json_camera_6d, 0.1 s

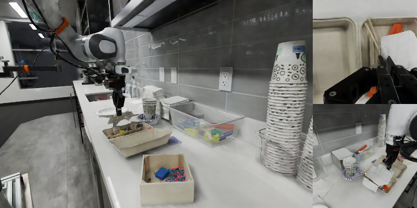R -168 39 722, 2 98 21, -46 -18 87, 8. Camera 341, -3 -97 -24
{"arm": {"position": [-0.168, 0.039, 0.722], "rotation": [-0.887, 0.109, -0.449, -0.462, -0.176, 0.869], "gripper": 0.008}}

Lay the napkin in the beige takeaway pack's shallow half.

{"arm": {"position": [-0.156, 0.071, 0.704], "rotation": [-0.882, 0.131, -0.453, -0.470, -0.192, 0.861], "gripper": 0.000}}
